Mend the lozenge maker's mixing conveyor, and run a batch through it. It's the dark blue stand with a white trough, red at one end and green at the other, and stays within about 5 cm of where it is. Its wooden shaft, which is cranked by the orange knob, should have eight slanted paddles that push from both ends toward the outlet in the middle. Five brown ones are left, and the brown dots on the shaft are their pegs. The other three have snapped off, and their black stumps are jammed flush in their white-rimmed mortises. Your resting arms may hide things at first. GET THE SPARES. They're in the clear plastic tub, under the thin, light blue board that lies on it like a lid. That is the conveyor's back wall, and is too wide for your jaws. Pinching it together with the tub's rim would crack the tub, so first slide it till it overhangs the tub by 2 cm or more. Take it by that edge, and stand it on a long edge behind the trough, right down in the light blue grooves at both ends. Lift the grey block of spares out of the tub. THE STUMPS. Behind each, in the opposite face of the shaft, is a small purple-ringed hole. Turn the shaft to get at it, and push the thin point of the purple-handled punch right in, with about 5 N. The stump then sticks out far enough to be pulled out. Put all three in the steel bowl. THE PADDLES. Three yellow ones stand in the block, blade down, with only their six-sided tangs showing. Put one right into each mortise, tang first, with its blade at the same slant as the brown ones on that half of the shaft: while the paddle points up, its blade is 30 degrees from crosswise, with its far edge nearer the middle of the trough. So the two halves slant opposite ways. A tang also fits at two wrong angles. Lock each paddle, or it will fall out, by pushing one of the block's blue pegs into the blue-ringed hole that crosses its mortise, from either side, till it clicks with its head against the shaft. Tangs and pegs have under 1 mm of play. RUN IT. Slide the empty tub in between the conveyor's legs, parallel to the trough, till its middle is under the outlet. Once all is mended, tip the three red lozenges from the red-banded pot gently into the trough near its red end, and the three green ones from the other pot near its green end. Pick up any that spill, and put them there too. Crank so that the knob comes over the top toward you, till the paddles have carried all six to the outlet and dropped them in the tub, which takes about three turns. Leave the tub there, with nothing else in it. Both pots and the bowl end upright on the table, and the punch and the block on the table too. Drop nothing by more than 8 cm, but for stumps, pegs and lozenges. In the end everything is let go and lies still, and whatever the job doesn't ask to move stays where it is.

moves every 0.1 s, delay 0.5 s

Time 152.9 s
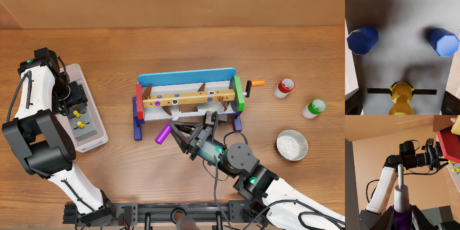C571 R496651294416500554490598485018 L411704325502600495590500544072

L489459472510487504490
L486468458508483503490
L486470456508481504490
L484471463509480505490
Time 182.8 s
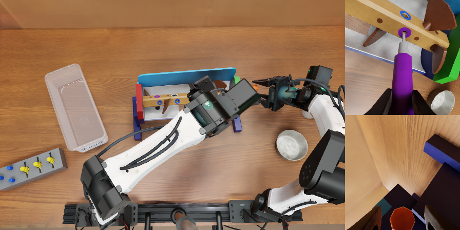C571 R567690340432554549507571430045 L531667309520590539583463541019

L500498501
L500498501
L500498501
L500498501
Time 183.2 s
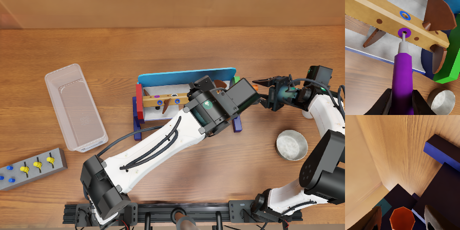C571 R567690340432554549507571430045 L531667309521590539583463541019

L500498501
L500498500
L500498500
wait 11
L500500503
L500502505
L499503506
L499506506499499501490
L499507508
L500508509
L500510510
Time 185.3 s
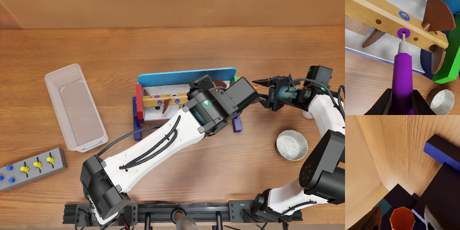C571 R567690340432554549507571430045 L531667310521590539583462541019

L500511512
L500512512
L500512512501499503490
L500512511502499503490
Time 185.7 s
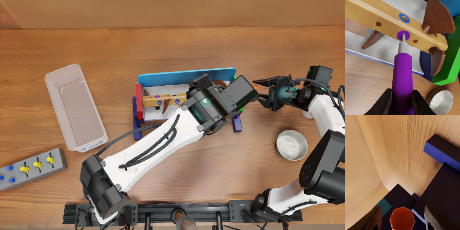C571 R567690340432554549507571430045 L531667310522590538583462542019

L500512511502499503490
L500512511502499503490
L500512511502499503490
L500512510501499503490
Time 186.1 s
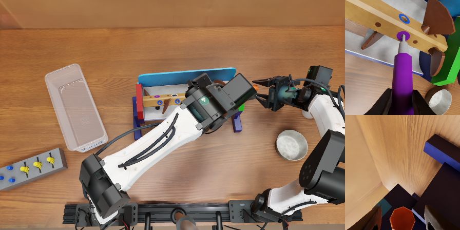C571 R567690340432554549507571430045 L531667311523590537582461542019

L500511510502499503490
L500511509502500503490
L500510509502500503490
L499509508501500503490
L499508506501500503490
L499507506501500503490
L499507505
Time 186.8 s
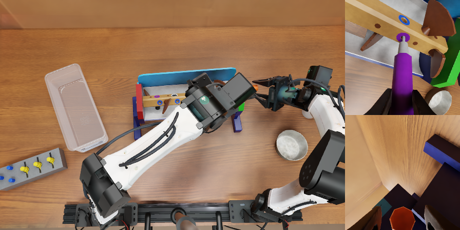C571 R567690340432554549507571430045 L531668311523590537582462543019

L499505504
L499504503
L499503502
L499502502
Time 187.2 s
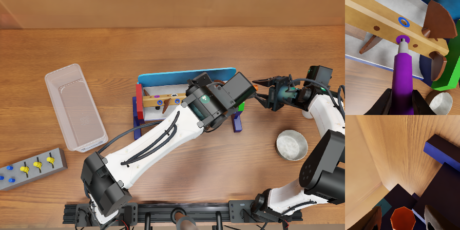C571 R567690340432554549507571430045 L531669312522590538582462542019

hold
hold
L499503502
L499504504
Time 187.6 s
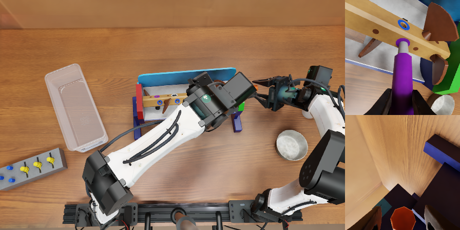C571 R567690340432554549507571430045 L531670313521590538583463542019

L499506505
L499507507
L499507507
L499507506
L499507506
L498507506
L499507506
L498507506
L498507506
L499507506
R501500500500500500467 L503486494502500498490
R501500500500500500467 L508464483504501495490
R500500500500500500485 L506456472505501495490
R500500500500500500492 L503449464505500494490
R502508489499501500492 L483461458507499495490
R504516478498502501492 L464473452507499496490
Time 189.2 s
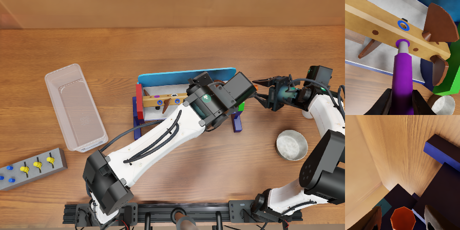C571 R567690340432554549507571430028 L531670313521590538583463542019

R503517469 L440487447508498498490
R501512468 L432497447509498500490
R501504471 L440503458509499501490
R501500472497500501490 L451504470508499500490
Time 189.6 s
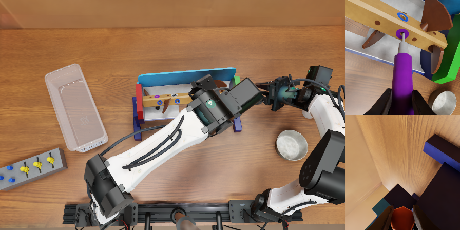C571 R567690340432554549507571430021 L532665308520589541584463539019

R500500481497500501490 L465512493504498501490
R500503489 L475520509501499502490
R499503498498500500490 L484528519498500504490
R498501504499499500490 L488534520495502506490
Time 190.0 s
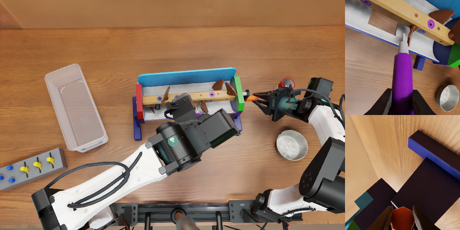C571 R568693332432554550506572431021 L515659295521583552583456535019

R499501504 L495527507493505505490
R500501503 L499523494492506504490
R500501503 L502515486493506501490
R500501503 L502512486493505500490
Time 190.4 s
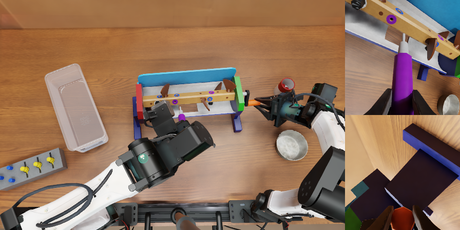C571 R568691327432554550506572431021 L504662298519576562580451535019

R500501503 L501511486493504500490
R500501503 L501511486493503500490
R501501503 L500509488494503500490
R500501503 L500505491496502499490
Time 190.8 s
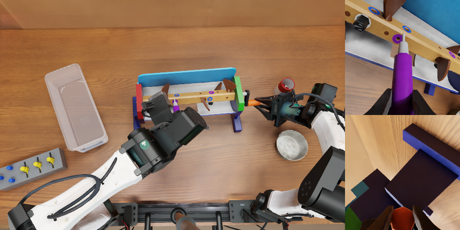C571 R568691327432554550506572431021 L502666303516577562582455534019

R500501503 L501501494
R500501502 L500499496
L500497498
L499497499
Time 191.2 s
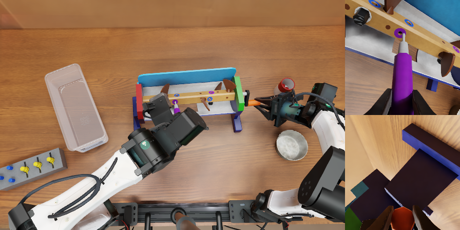C571 R568691327432555549506571430021 L502668301517580558584457534019

hold
hold
hold
hold
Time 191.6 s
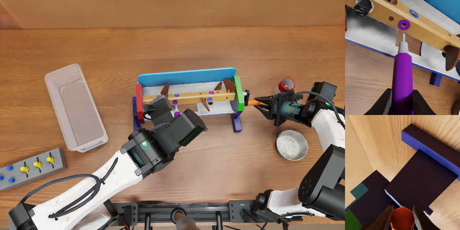C571 R568692328432555549506570429021 L503669300519581556584457534019

R500500500501500500525 L500500504
R500499500501500500525 L500501507
R500499499500500500515 L501501509
L501501509
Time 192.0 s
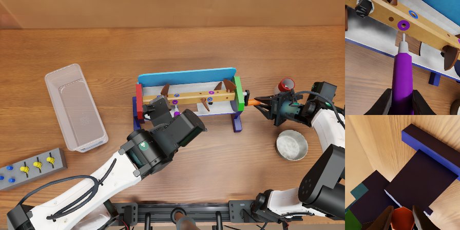C571 R568692328432555548506570429021 L502669300519581556583457534019

L502502508
L503502506
L502503506
L502503506
